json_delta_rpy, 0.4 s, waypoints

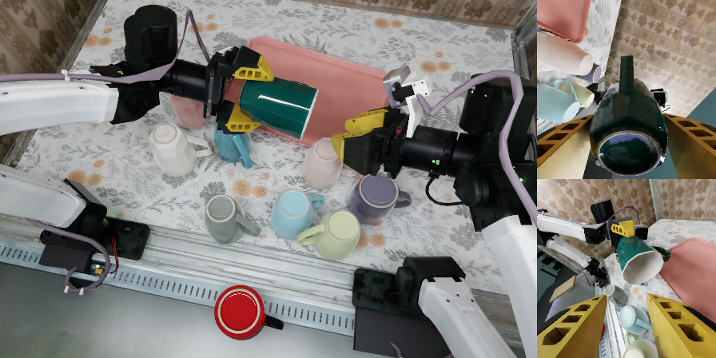R 170 -123 258, 25 91 -32, 84 -37 -41, 46. L 226 14 229, 0 -99 -14, 37 -13 92, 76. Camera -119 -67 701, 40 8 -91, 20 -98 0

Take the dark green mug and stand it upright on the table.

{"right": {"position": {"x": -1.0, "y": 24.1, "z": 7.9}, "rotation": {"roll": 14.5, "pitch": -12.8, "yaw": 3.1}, "grip": 0.49}, "left": {"position": {"x": -2.5, "y": 1.6, "z": 25.2}, "rotation": {"roll": -4.3, "pitch": -5.0, "yaw": -1.7}, "grip": 0.38}}
